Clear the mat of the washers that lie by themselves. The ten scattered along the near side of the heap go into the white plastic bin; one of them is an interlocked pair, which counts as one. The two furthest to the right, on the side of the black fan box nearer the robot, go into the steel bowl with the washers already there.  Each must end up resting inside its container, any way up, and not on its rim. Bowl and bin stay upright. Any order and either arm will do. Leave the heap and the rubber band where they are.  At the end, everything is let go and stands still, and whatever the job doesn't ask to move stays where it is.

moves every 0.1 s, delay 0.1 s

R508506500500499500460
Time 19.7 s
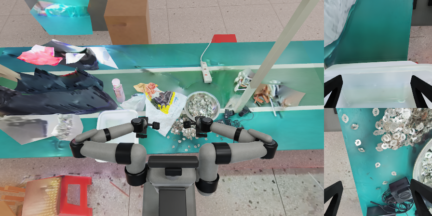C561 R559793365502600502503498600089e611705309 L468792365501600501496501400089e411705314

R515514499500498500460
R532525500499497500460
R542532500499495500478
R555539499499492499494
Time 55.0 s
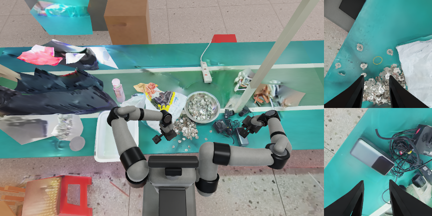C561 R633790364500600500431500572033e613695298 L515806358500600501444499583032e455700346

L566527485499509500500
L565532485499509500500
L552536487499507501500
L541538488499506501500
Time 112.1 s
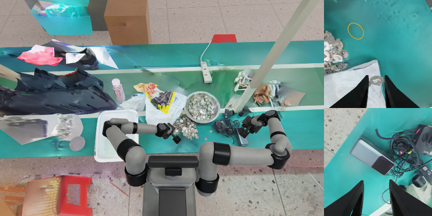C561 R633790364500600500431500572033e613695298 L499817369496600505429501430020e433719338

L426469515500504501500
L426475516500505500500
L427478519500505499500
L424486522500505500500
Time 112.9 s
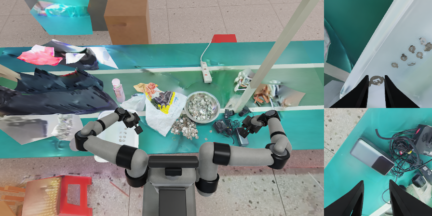C561 R633790364500600500431500572033e613695298 L441807384498600503417500445020e417702321

L442539511498505499500
L460545507498505499500
L474546504498504499500
L491539502499503498500
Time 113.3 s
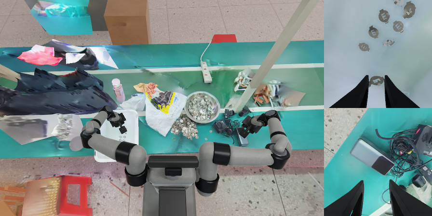C561 R633790364500600500431500572033e613695298 L420823388498600501413499450020e419713327

L499532501
L501520500
L501511501
L500503503
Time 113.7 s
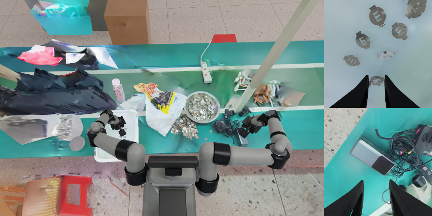C561 R633790364500600500431500572033e613695298 L420833388499600500412499452020e421721330

L500500503
L500498503
L500499502
L500499502
L500499502
hold
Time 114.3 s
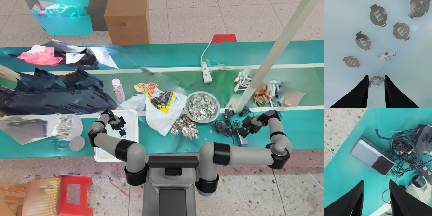C561 R633790364500600500431500572033e613695298 L420833389499600500413500451020e421722331

hold
hold
R493505501 L499490500500500500514
R485511501500499500500 L499482500500501500514
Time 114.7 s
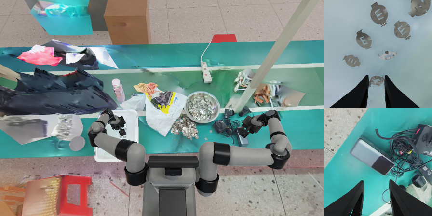C561 R633790364501600500431500572033e613695298 L420833388500600500412500452023e421720330

R470520500500496500500 L492470494500503500510
R462526501500495500500 L482459491500504501500
R451532500500493500500 L470453483500506501500
R445535502500492500500 L463451477501508501500
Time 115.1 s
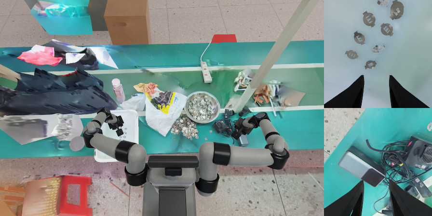C561 R619799365502600501427500569033e613697299 L416819384501600499409501458032e417712325

R438535500499491501500 L461451474501510502500
R437532500499491501500 L461451474500511501500
R437529500499491500500 L464449477501511500500
R436528500499491500500 L466449477501510501500
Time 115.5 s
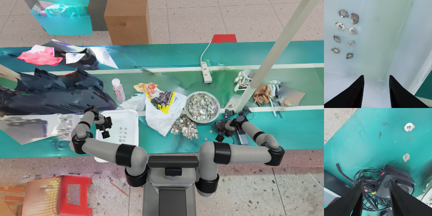C561 R595812366501600501420500560033e613704304 L401801374500600499404500474032e413700315

R448533500500492501500 L471453480501507501500
R461538499500494501500 L475459483501506500500
R481536497499497500500 L482469486500504500500
R493532497 L487475491501502500500
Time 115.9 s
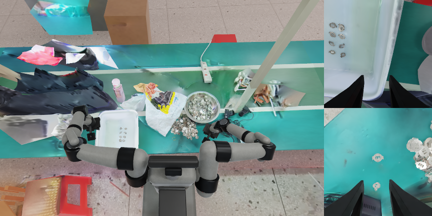C561 R578825367500600501415500552033e611713310 L390785366499600499401499483032e412692306

R499521499 L493484495
R499514499 L495490497
R498506500 L498494499
R500503500 L500496500
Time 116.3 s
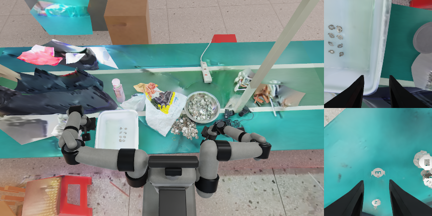C561 R578831366500600500415500552033e611718312 L388781364500600499401500483032e412690304

L501497501
R500502500 L500498501
R500502500 L500498501
L500498501
L500498501
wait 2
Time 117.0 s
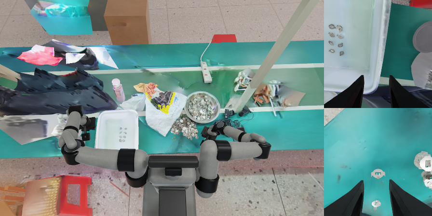C561 R578831366500600500415500552033e610719312 L388780365500600500401500484032e412690303

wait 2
R500508501
R499516502
R498516501
R497511501
